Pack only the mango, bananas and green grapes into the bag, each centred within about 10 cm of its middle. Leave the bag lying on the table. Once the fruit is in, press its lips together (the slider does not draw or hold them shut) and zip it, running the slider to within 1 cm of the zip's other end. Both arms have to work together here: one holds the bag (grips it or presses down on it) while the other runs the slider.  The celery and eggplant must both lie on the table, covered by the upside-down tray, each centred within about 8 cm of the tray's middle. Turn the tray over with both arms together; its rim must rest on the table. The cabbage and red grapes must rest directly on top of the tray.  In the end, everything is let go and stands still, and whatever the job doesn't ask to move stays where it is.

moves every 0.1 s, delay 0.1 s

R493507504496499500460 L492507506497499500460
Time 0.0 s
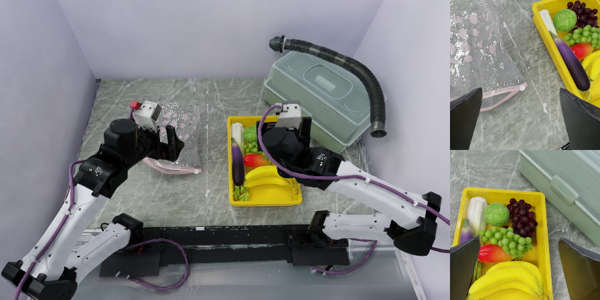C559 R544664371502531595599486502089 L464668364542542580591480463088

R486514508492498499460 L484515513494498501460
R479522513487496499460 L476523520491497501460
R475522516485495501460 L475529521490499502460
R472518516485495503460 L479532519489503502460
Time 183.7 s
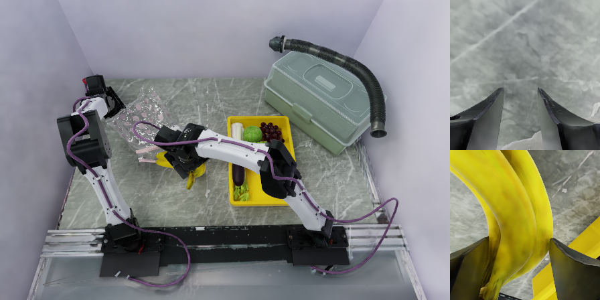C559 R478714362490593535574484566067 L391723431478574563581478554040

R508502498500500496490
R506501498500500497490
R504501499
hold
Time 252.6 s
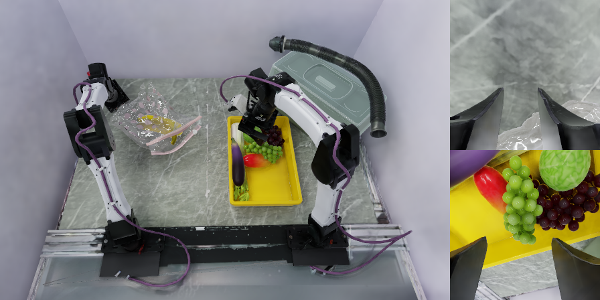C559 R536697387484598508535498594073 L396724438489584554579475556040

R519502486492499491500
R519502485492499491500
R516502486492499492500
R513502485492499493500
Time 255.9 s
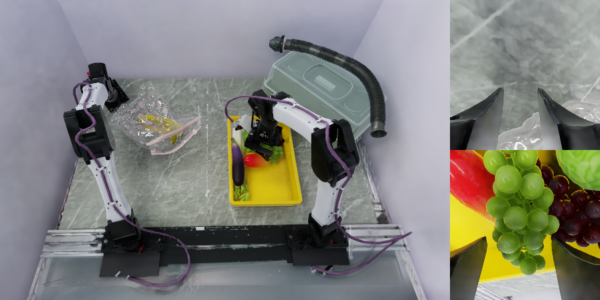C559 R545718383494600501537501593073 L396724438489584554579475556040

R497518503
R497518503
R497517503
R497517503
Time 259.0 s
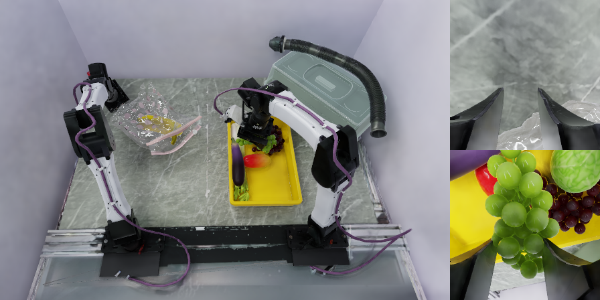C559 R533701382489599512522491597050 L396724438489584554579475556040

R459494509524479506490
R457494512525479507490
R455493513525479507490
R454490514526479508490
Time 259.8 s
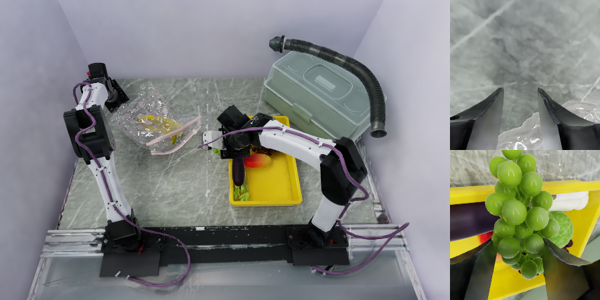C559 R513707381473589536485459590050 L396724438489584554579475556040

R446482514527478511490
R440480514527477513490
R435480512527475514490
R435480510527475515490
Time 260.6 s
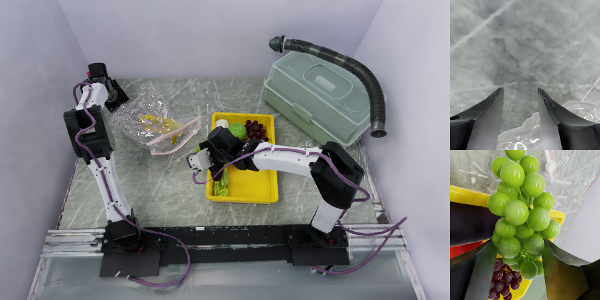C559 R493709383449569551460428557050 L396724438489584554579475556040

R452487502516482510490
R457488500513484510490
R461489497511485509490
R464490495510486508490
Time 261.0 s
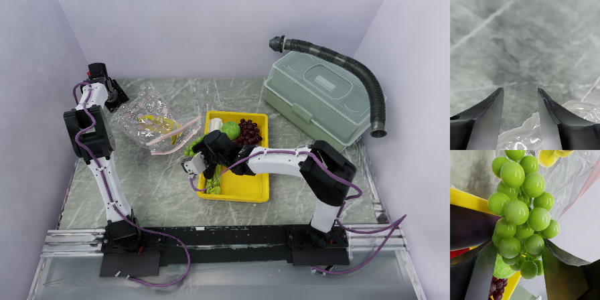C559 R485708384440561553458421544050 L396724438489584554579475556040

R468491495509487507490
R474491497508491506490
R475491498507491506490
R476491498507492506490
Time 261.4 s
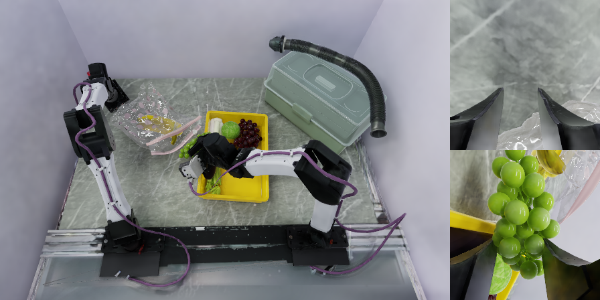C559 R481709383435557550456418537050 L396724438489584554579475556040

R477491498507492506490
R480491498506494506490
R482490498505495505490
R484490498504496505490
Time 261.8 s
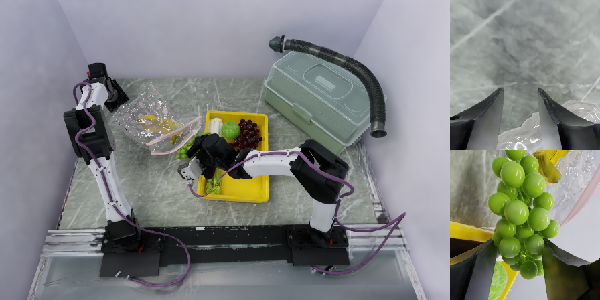C559 R479709383433555549455417533050 L396724438489584554579475556040

R485490499504496505490
R485490499504497505490
R486490499504497505490
R487491499503497505490
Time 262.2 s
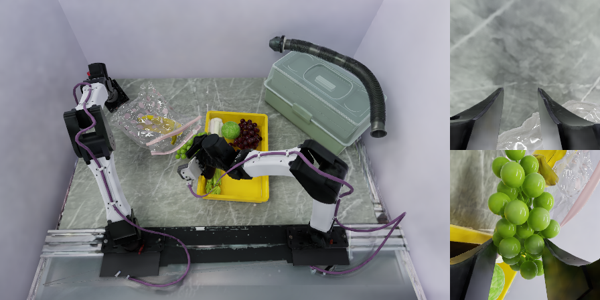C559 R478709383432554549456416532050 L396724438489584554579475556040

R491491500502498504490
R495492502502499503490
R497494502
R498496501
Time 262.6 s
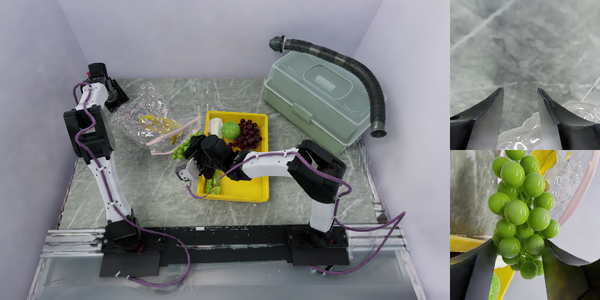C559 R475707382429551548458414529050 L396724438489584554579475556040

R499498501
hold
hold
hold
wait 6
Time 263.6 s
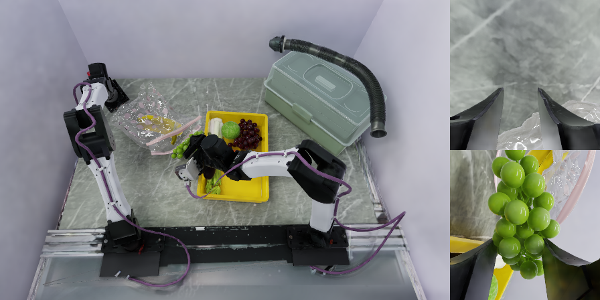C559 R475707383429550549458414528050 L396724438489584554579475556040

hold
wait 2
R499502501498502498490 L498500502500501500500
R498502502497504496490 L495500504500502500500
R496503503496506495490 L493500505500503500500
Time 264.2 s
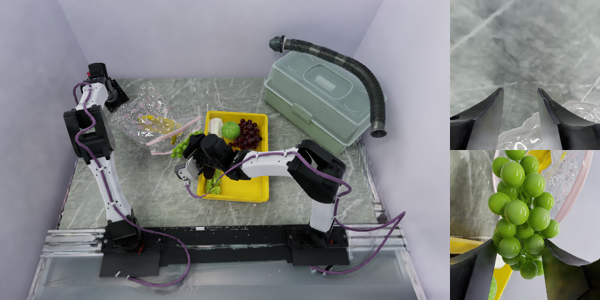C559 R474706383429550549458414528050 L396724438489584554579475556040

R498505502495507495490 L493500507500504500500
R501510503494509494490 L492500507499505500500
R503513504493511492490 L490499506499505500500
R502513505492513492490 L488499505499505501500
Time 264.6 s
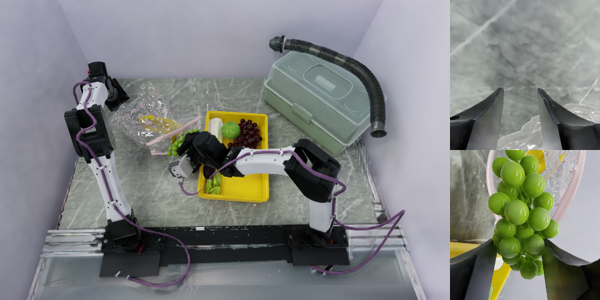C559 R471706384433555550456416532050 L395724440491583555581474553040

R503511504493512492490 L489500503499505501500
R504511503494510493490 L489500503499506500500
R506512503495508494490 L490500504499506500500
R506513503496507495490 L489500505499506500500
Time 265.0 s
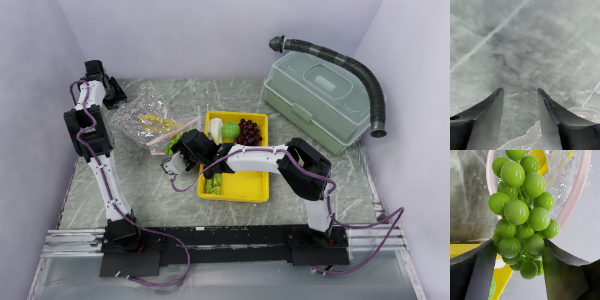C559 R469707385440560553455420539050 L393724442493583555583474550040

R505512503496506496490 L490500504499505500500
R503510503497505497490 L491501503498505500500
R501508504498504498490 L492501502498505500500
R499507505498504499490 L491501503498506500500
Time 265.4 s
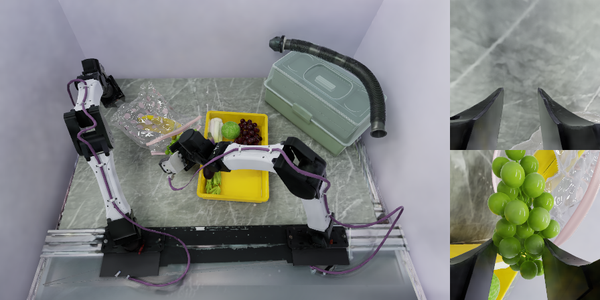C559 R468709386443562553453422542050 L390724444494583556584474547040

R499508505499504499490 L491501502498506500500
R499508505499503499490 L492501500499504500500
R499508505499503499490 L495501498498503500500
R499507506499503499490 L497501496498502500500
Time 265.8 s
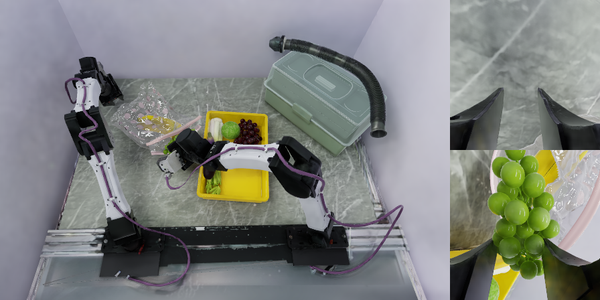C559 R466711387443563553453422542050 L389724445495583556586475545040

R498507507499503500490 L498501497
R498507506499503500490 L498500498
R499507507500503500490 L497500499
R498507507500503501490 L497500500
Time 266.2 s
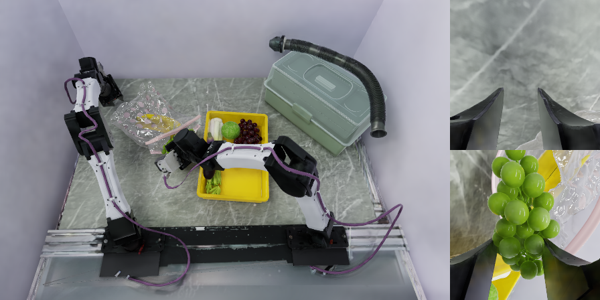C559 R464712388443563553453422542050 L389724444496584555586475545040

R498506508501503501490 L497500500
R497504509501503502490 L498501499
R495501510502503502490
R495500511502503503490
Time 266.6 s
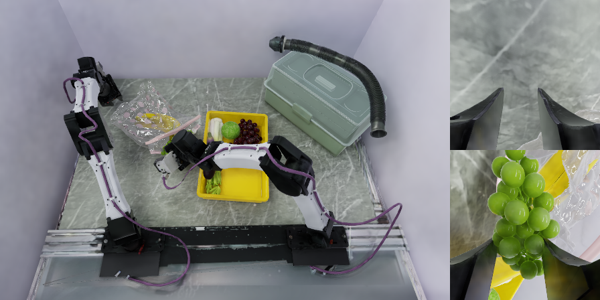C559 R463715389444564553452423542050 L388724444496584554586475544040

R494499511502503503490
R495500511502503503490
R495500512503502503490
R495500512503502504490
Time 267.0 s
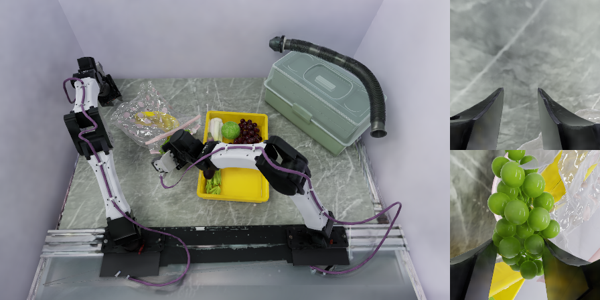C559 R460716391443563553453422542050 L388724444497584554586475544040

R496499512503502504490
R495499513503502504490
R494498513504501504490
R494497513504501504490
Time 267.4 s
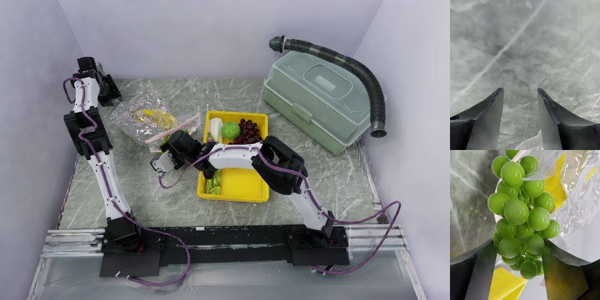C559 R458718392441561554455421541049 L388724444497584554586475544040

R494497513504500504490
R494497513504500503490
R493497513504500504490
R493497513503500504490
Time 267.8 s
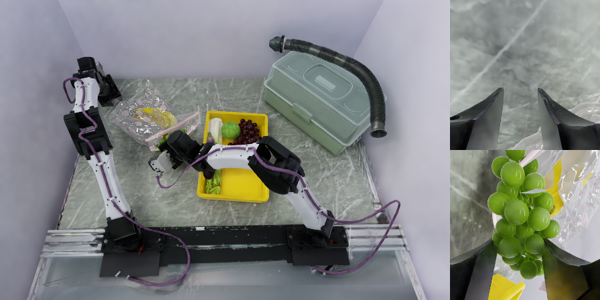C559 R455718393440558555456419539049 L388724444497584554586475544040

R494498513503500504490
R494498513503499504490
R495498514503499504490
R495498515503499504490
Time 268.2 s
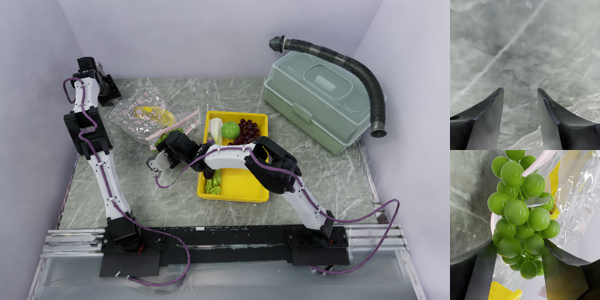C559 R453719394438557554457418537049 L388724444497584554586475544040

R495498516503500504490
R495497515503500504490
R494497515503500504490
R494497514503499504490
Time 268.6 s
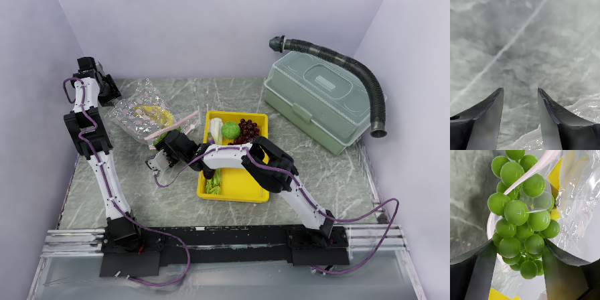C559 R451720396437555555458416535049 L388724444497584554586475544040

R495497514503499504490
R498497513502500503490
R500497511502500503490
R501496510
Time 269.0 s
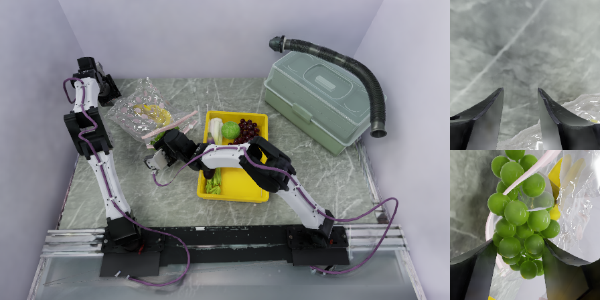C559 R449720397435553555459415533049 L388724444497584554586475544040

R502496509
R503496509
R503496509
R503497508
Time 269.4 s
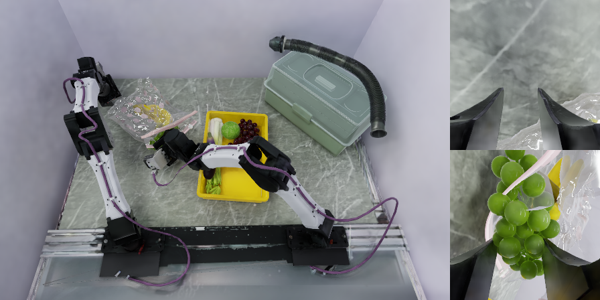C559 R449720398434552555460415533049 L388724444497584554586475544040

R502498505
R501499502
hold
R500502498
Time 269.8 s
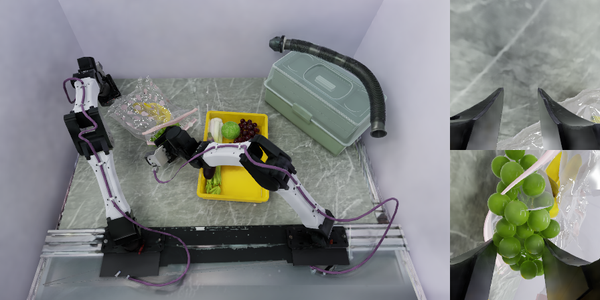C559 R449719400434550556462414532049 L388724445496584555586475544040

R500502498
R500502498
R500502498
R500502498
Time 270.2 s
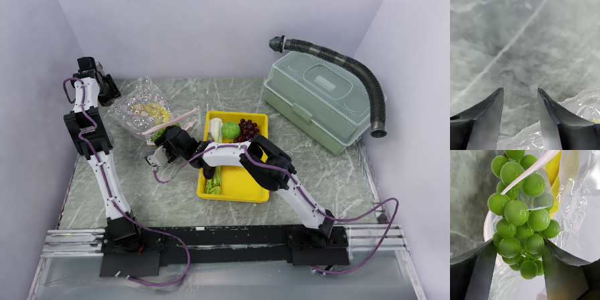C559 R449719400434550556462414532049 L388724445496584555586475544040

R501502499
R501502499
R501502499
R501502499
R501502499
R501502500
R501502499
R501502500
R501502499
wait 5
R500500500500500499514
R500499500500500499513
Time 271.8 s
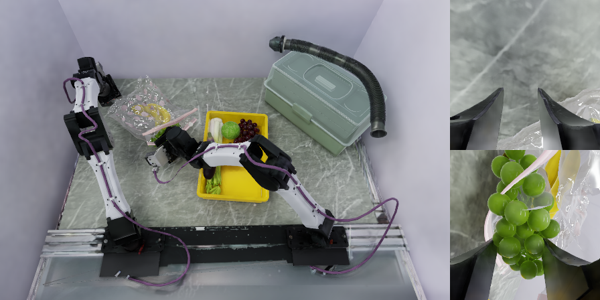C559 R449719400434550556461414532049 L388724444497584554586475544040

R500499500500500499512
R500498500
R507493494
R514487487
